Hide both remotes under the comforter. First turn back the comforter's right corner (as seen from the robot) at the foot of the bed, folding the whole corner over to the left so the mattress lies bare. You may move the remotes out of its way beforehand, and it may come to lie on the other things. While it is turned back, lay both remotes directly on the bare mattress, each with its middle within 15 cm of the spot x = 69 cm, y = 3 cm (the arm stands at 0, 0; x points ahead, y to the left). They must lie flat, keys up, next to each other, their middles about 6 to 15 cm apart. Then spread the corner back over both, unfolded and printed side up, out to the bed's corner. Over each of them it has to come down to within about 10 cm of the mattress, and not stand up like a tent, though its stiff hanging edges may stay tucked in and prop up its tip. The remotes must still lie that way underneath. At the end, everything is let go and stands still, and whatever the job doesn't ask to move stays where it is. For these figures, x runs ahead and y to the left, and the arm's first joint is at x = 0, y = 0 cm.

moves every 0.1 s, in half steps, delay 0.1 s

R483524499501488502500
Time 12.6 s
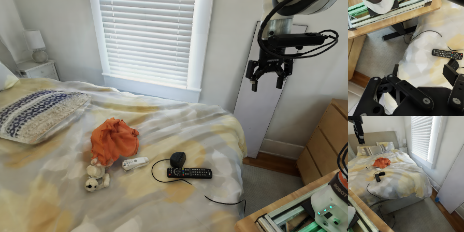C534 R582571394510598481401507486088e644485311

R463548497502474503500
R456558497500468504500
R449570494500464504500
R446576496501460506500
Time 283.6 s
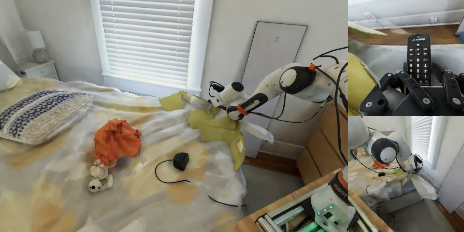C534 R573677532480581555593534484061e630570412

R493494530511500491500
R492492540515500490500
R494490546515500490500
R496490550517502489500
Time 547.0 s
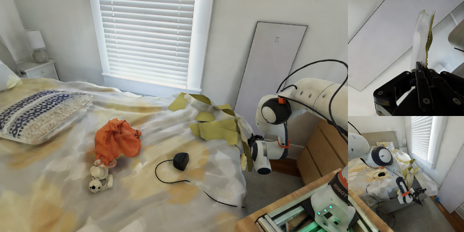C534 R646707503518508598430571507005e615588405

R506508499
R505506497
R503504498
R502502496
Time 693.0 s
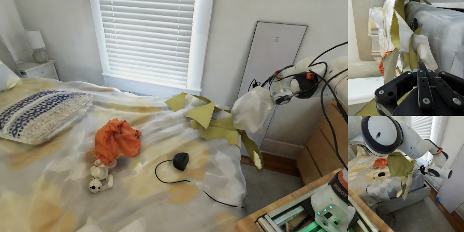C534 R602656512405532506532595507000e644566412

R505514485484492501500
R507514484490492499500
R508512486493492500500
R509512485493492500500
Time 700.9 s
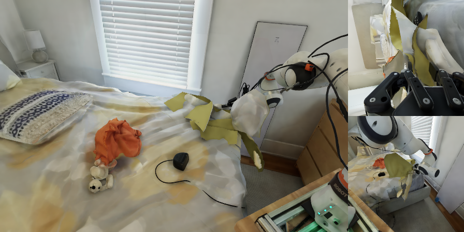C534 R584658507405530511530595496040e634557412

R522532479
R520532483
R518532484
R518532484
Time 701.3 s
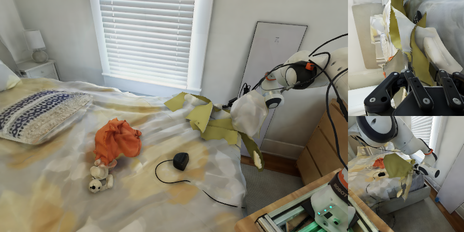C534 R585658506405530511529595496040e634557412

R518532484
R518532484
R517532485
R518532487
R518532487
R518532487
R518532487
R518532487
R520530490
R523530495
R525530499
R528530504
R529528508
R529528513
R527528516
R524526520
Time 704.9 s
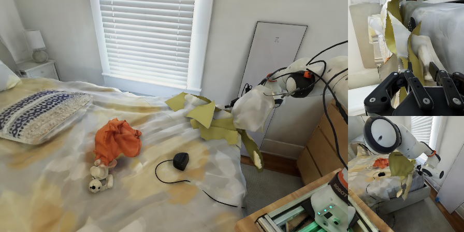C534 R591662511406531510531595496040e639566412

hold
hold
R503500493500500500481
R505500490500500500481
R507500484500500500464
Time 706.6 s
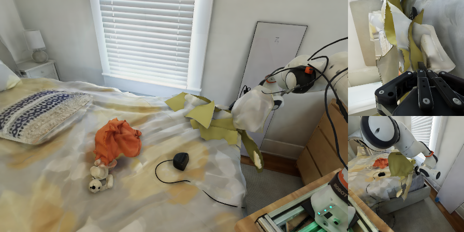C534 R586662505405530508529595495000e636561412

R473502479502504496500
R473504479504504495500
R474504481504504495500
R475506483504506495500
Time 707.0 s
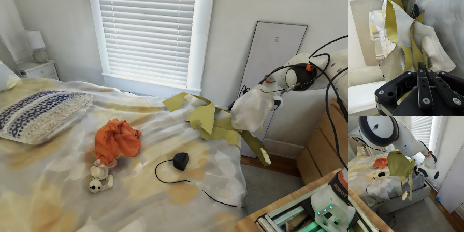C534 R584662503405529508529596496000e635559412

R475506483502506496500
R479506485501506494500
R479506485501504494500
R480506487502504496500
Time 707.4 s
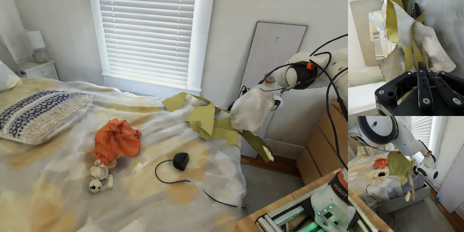C534 R583661502405530509529595496000e635557412

R480506487
R480506487
R480506487
R480506487
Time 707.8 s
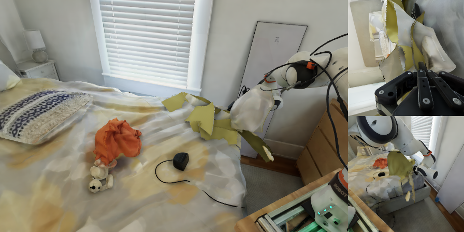C534 R583661502405530510530595496000e634556412

R480508487
R483508487
R483508487
R484510489
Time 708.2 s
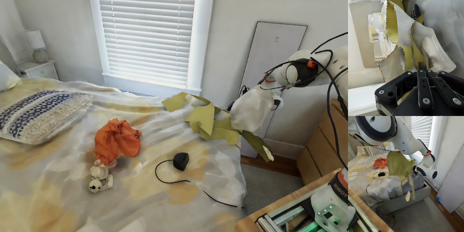C534 R583661502405531511530595497000e634555412

R484510489
R484510489
R484510489
R484510489
R484510489
R484510489
R483504487
R483496487
R483490487
R483486487
R484482489
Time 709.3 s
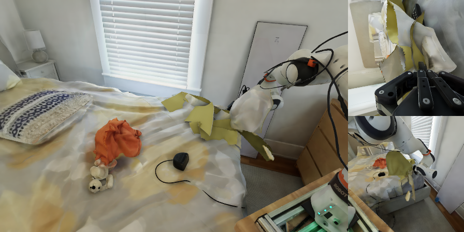C534 R582660502405531511530595497000e633554412

R486478490
R489476490
R493476493
R497474495
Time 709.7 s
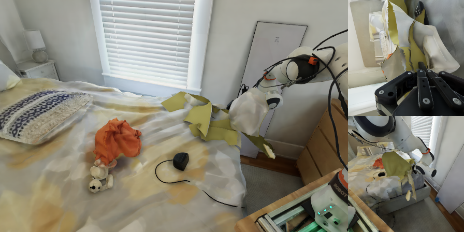C534 R580658501405531510530595497000e632551411

R500472496
R503478498
R506482499
R507488500
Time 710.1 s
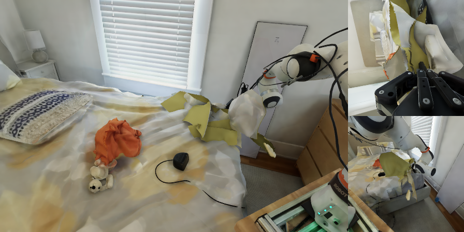C534 R579655500405531510530595497000e632549411

R510492501
R510494501
R510494501
R508494502
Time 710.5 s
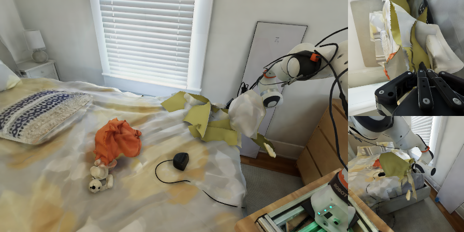C534 R579655500405531510531595497000e632548411

R508494502
R507496503
R506498501
hold
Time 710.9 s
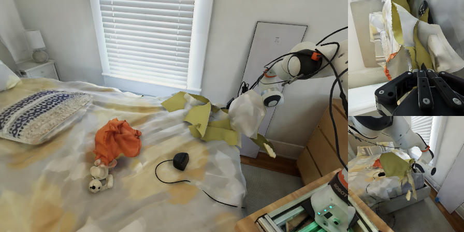C534 R580654500406531510531595496000e632547410

hold
hold
hold
hold
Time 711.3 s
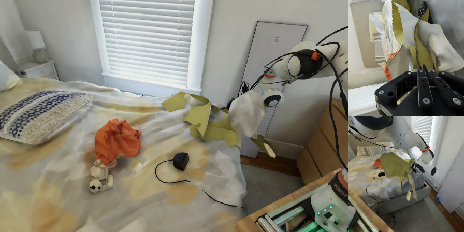C534 R580654500406531511531595496000e632546410

R508506505
R515510509
R522514512
R527518516
R529522517
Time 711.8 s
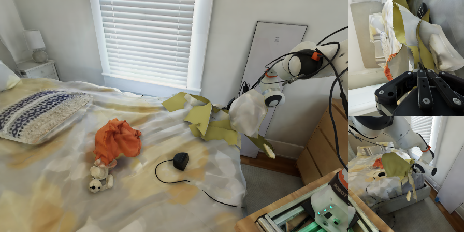C534 R582654500406531511531595496000e633547410

R529526520
R528528518
R525530517498494501500
R532530513498500497500
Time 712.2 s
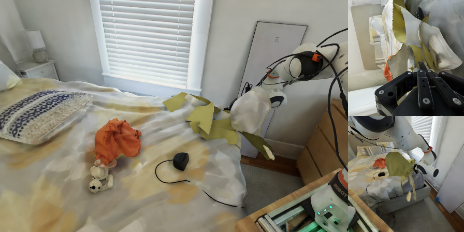C534 R586656502406531513531595496000e634548411

R537530510497508495500
R546530502496518490500
R553530498494528487500
R554526492495536484500
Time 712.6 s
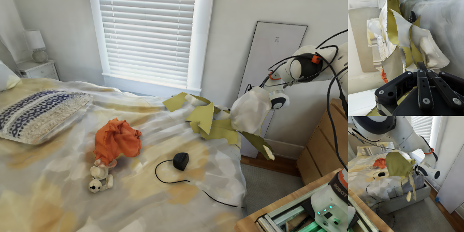C534 R591660503408534517534594493000e636549411

R553516486497538483500
R536506487499530487500
R520510487499520491500
R509514492501512494500
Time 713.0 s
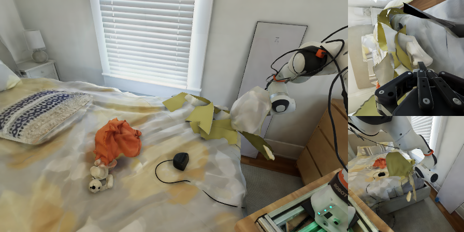C534 R598664501414541530538591485000e635543410

R505522497501508494500
R504520502502506496500
R501518506502506496500
R499520510503504498500
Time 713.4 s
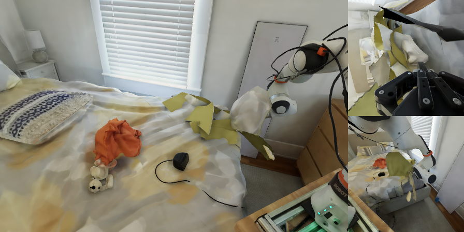C534 R599666499415542532539591483000e635542409

R499522510
R497526511
R499530513
R500528514
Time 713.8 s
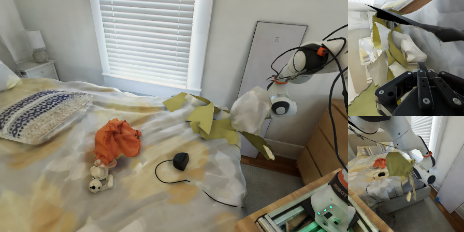C534 R599667498415543532539590483000e635542409

R501524516
R500518519
R501514521
R500514523
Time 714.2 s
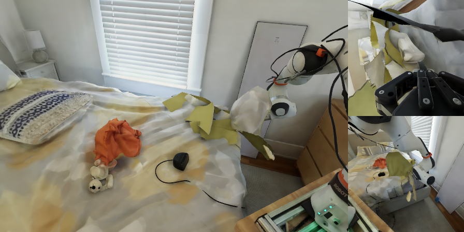C534 R599669497416543532539590483000e635543410

R500512519
R500510514
R501508509
R501504506
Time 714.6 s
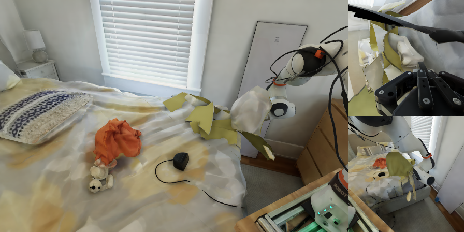C534 R599670499416543534540590484000e634545410

hold
hold
R502496499
R502496499
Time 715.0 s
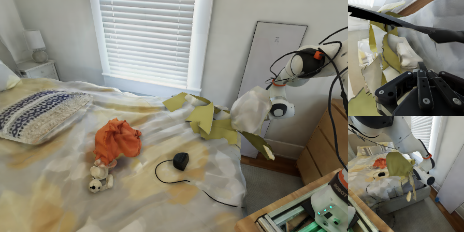C534 R599671500416543534540590484000e634546410

R501496497
R501496497
R501496497
R498496497
R498496497
R498496497
R501498497
R501498497
R501498497
R489500493
R476504492
R465508489
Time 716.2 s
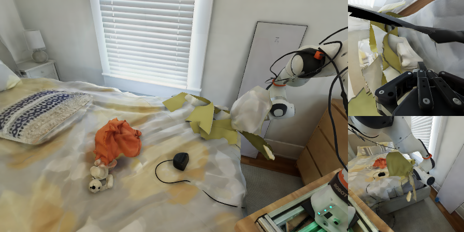C534 R598671500416542534539591484000e634546410

R459510488
R461512491
R465510496
R473508503
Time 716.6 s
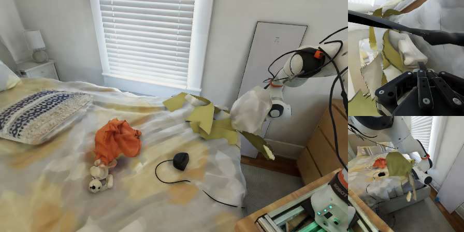C534 R593671499415542534538591483000e633546410

R479508508
R483508515
R484506520
R482506523
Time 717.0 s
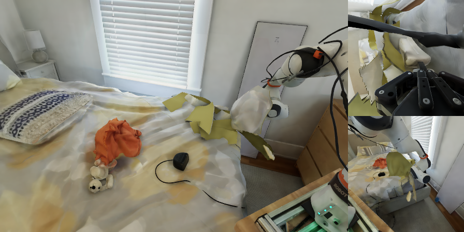C534 R590671499416542534539591483000e632546410

R478508525
R474508526
R470508528
R471510525
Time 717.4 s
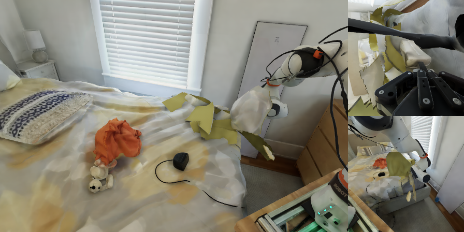C534 R589671501416542534539591484000e632546410

R471512525
R469514526
R473514524
R475514520
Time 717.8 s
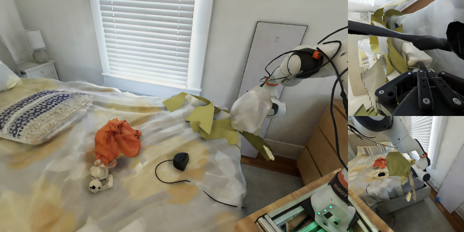C534 R588670502416542534539591485000e631546410

R477516517
R479516515
R480516513
R481516512
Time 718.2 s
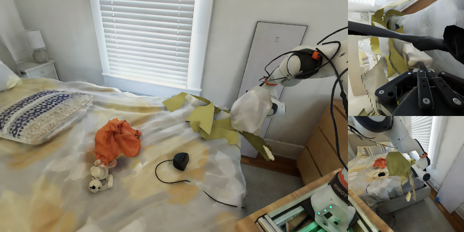C534 R587670503416542534539591485000e631547410

R483516511
R488514507
R492512505
R495510503
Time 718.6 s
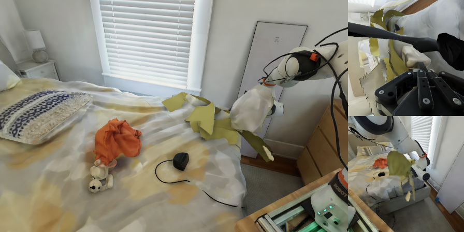C534 R585671505416542534539591484000e630549411

R497508502
R500504500
hold
hold
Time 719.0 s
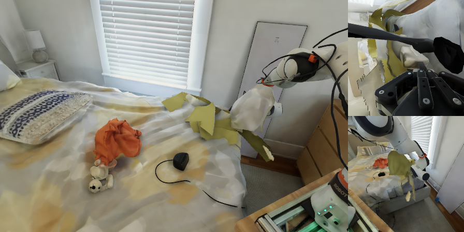C534 R584673505416543534539590484000e629550411

R504498500
R504496500
R504496500
R504496500
R504496500
R504496500
R503498498
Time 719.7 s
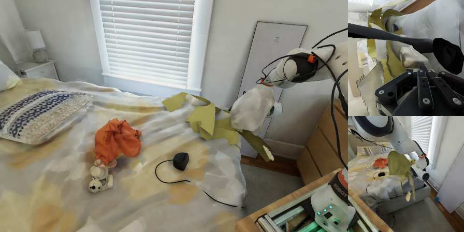C534 R584673505416543534540590484000e629550411

R503498498
R501496497
R501496497
R515492490
R527486483
R539482476
R545476470
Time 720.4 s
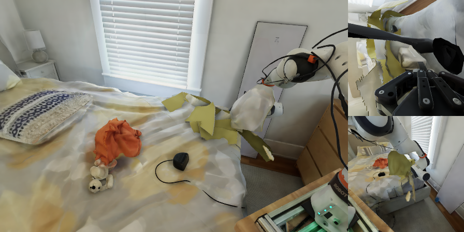C534 R586673505417544534540590483000e629550411

R543470466495500503514
R535468466490498504508
R518470472483498503520
R502476477474498504512
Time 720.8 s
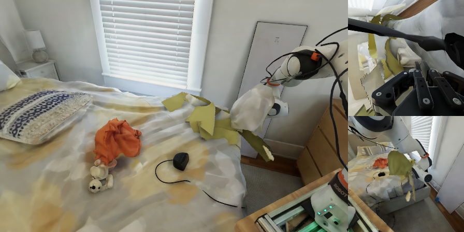C534 R593671504417544535539590480012e631547410

R489480483470498505527
R485484488470498505517
R484488493470498505529
R483492496469498503521
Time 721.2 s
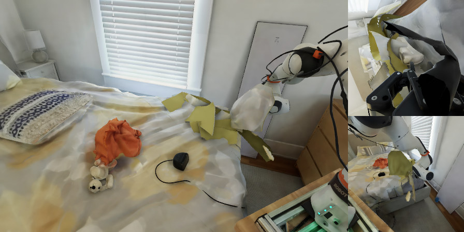C534 R593668503417546531536587467037e632545410

R486494500469498503525
R487496501469498503515
R487498501469498503528
R487502501469498503520
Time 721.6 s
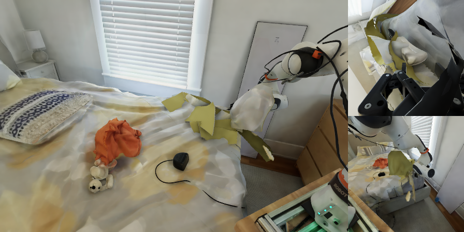C534 R591666504416548526532582453066e631545410

R487510501475496501518
R484516501479496501508
R481524500486494500507
R480530498492492498500
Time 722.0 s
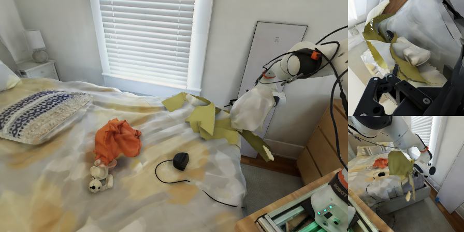C534 R589666505416549522529576443088e630546410

R481528496494492499500
R480524494497492499500
R481518493499492498500
R480514494499494498500
